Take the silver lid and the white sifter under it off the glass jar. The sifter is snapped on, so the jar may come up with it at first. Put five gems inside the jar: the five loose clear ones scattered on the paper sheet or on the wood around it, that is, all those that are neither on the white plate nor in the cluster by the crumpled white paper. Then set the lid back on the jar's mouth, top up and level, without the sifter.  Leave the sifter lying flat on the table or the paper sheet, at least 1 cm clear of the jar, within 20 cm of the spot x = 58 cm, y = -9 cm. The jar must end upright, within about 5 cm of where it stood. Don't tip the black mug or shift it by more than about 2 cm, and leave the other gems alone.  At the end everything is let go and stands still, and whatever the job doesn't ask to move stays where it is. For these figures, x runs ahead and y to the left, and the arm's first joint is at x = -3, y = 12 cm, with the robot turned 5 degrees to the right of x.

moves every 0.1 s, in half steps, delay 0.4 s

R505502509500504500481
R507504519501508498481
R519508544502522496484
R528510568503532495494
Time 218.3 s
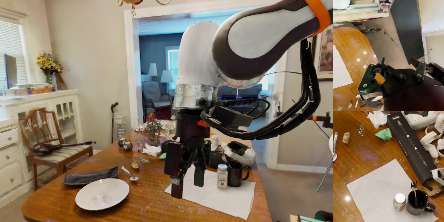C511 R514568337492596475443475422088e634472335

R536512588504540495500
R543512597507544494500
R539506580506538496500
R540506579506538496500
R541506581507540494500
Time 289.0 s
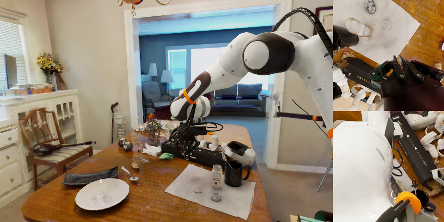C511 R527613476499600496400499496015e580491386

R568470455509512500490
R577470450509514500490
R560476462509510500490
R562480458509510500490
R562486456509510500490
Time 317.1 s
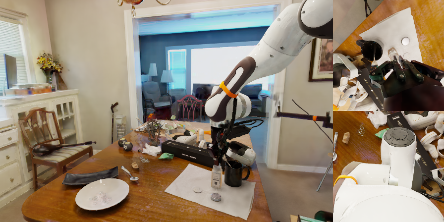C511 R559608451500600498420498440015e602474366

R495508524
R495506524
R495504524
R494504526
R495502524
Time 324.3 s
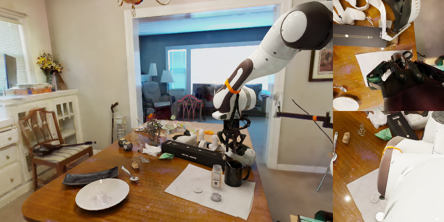C511 R582605478505600503584497446032e602478377

R489518515
R492516512
R496512509
R497506505
R498500504
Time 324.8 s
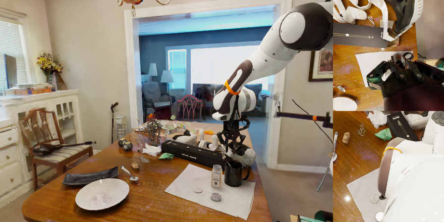C511 R582606479504600504585498448032e602478377

R498496504
R499494502
R499496502
R499496502
R499496502
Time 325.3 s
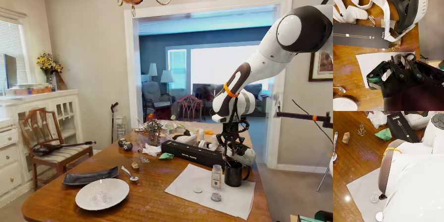C511 R581608480503600505585500448032e601479379

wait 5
R501512498
R503524499
R504548500
R505570503
R505584504
R505588504
R505578504
R502566505
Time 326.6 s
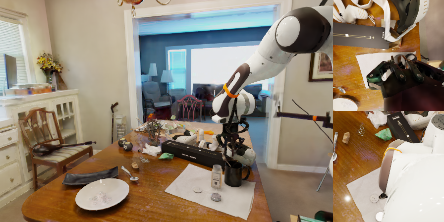C511 R581610480503600504585500448032e600480380

R502554505
R501548507
R501546507
R501544507
R500538509
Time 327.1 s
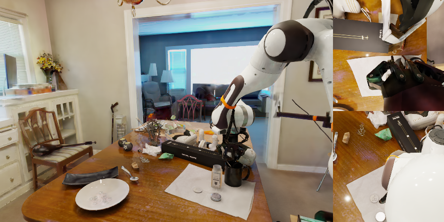C511 R582624480503600504585499448032e597485387

R500532509
R498528510
R498526510
R498524510
R500524509
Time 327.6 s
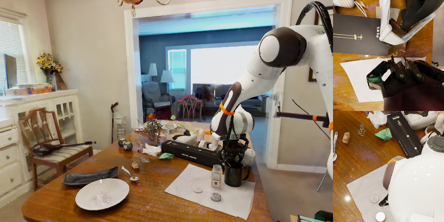C511 R582631480503600504585499448032e596488391

R500526509
R500522509
R498516508
R498512508
R498508508
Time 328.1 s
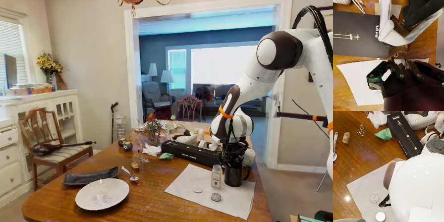C511 R582634480503600504585499448032e595490393

R498506508
R499506506
R499506506
R500506504
hold
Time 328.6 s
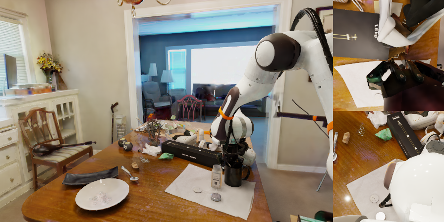C511 R582636480503600504585499448032e595491394

hold
hold
hold
hold
R499498497500500500468
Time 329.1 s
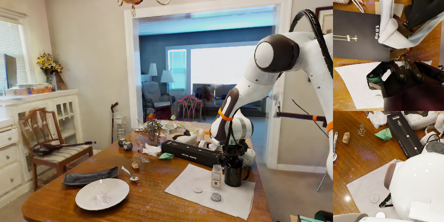C511 R582637481503600505585500448032e594491395

R499498497500500500468
R499498497500500500472
R501498498500500500482
R501498498500500500485
R501498498500500500485
R499488497500500500485
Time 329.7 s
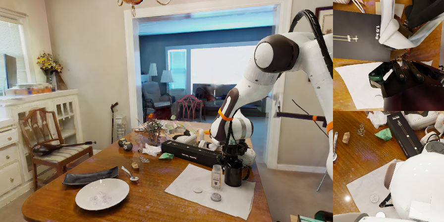C511 R582637481503600505585500448017e594491395

R500478496
R500464496
R499450493
R499428488
R501410483
R503382479
R507362475
R510372474495502496490
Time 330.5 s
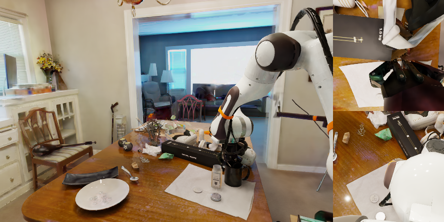C511 R581634483502600506585501448015e595490393

R511392472496506494490
R510412474496518494490
R509426476496528494490
R507422477496540494490
R503412479496548494490
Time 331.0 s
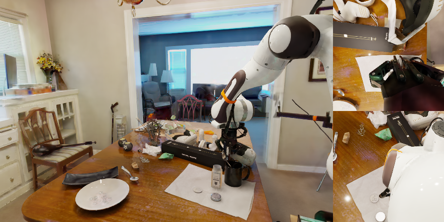C511 R579614483500600506586503450015e599482384

R498418477496546494490
R493430472496542494490
R496452471496540494490
R499470473497538492490
R498482471497546492490
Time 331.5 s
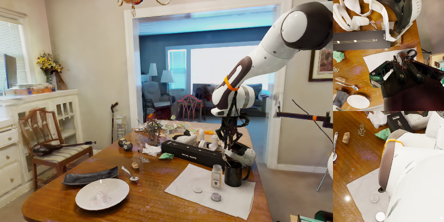C511 R578600481500600505576503435015e603478377

R497486468497552492490
R493488459498556495490
R488490450498558495490
R486492445498558495490
R484494440498560495490
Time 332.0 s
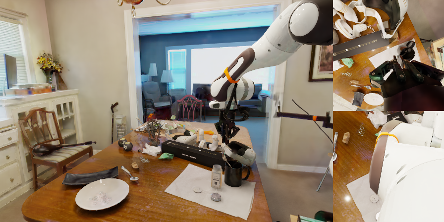C511 R575593478500600504558503419015e604476372

R484494440498560495490
R484496440498560495490
R483496441500560496490
R483496441500560496490
R483496443500560496490
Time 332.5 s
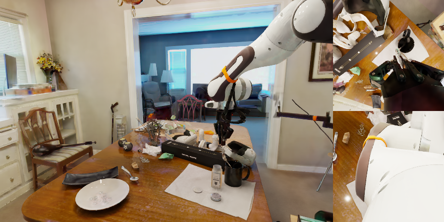C511 R569593472500600502527502404015e604475369

R482498445503560495490
R485500451503558495490
R489502457503556495490
R495504464504548495490
R501506470504540495490
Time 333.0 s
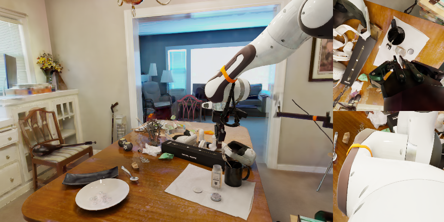C511 R563593464499600499491499400015e604473366

R501524470504540495490
R500538467503542495490
R503552470502542496490
R504556478502540496490
R505554485502534496490
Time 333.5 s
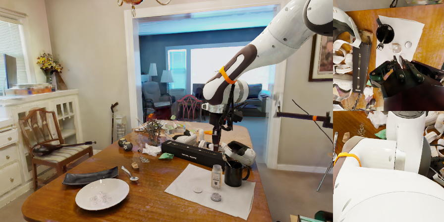C511 R559594459499600499463498407015e605473364

R505548489502530496490
R502542492502524496490
R500532491501520498490
R499528493501516498490
R499526493501514498490
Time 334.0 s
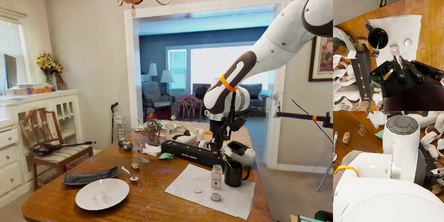C511 R559602456499600499444499417015e603473365

R500526491501514498490
R500526491501514498490
R498524490501512498490
R498518490499510497490
R498514490499508497490
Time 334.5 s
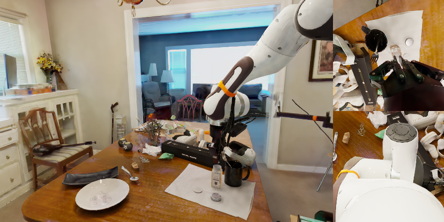C511 R559607456499600500438499422015e602474367

R497510492500508500490
R499506493500508500490
R499506493501508498490
R499506493501506498490
R501506494
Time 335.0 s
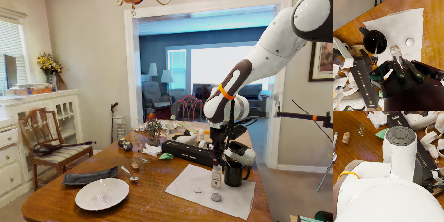C511 R559610455500600500435499424015e601475368

R503504495
R505502498
R506500501
R505498503
R504498502
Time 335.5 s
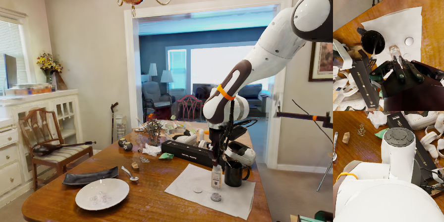C511 R558610454499600500433499425015e600475368

hold
hold
hold
R500498500500500500518
R500498500500500500518
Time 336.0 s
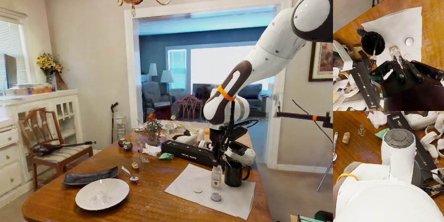C511 R559611454500600500433500426015e600475368

R500498500500500500517
R500500500500500500508
R500490500
R500480500
R499468497500506500500
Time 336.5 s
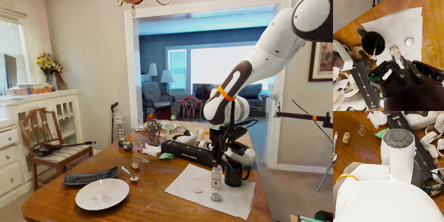C511 R559611454500600500433500426029e600475368

R498460495500510500500
R498464481497516501534
R497474470496518500534
R492484441496528500530
R490492418496536498521
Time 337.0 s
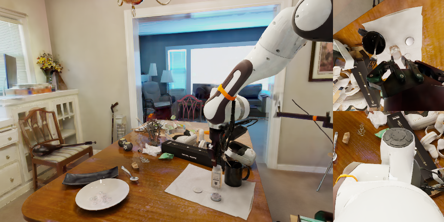C511 R558609455500600501432501427033e601475368

R487508401496544498512
R484520397497548501500
R487542410499548502500
R489560424499548502500
R496552447500536500500
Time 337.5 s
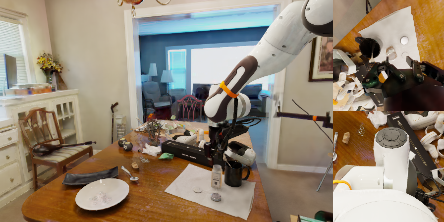C511 R556607449500600500420501439065e603473364

R497562463500536500500
R496572476500538500500
R496566485500532500500
R495570491498530499500
R495566496498528499500
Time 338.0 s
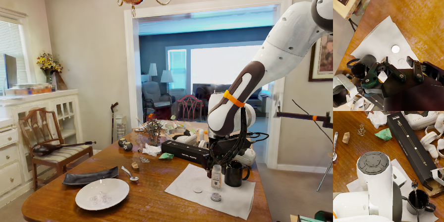C511 R554614434500600500407500464067e603472361

R494560499498526499500
R492550498497520501500
R491542500497518501500
R491536500497516501500
R490532502497514501500
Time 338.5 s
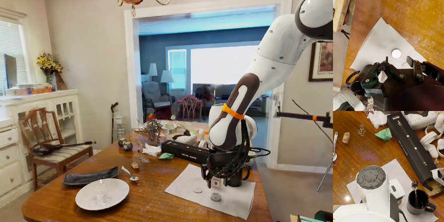C511 R554625432500600501401500484067e598475366

R488526501497510501500
R488524503496506503500
R489524504
R489526504
R489528506
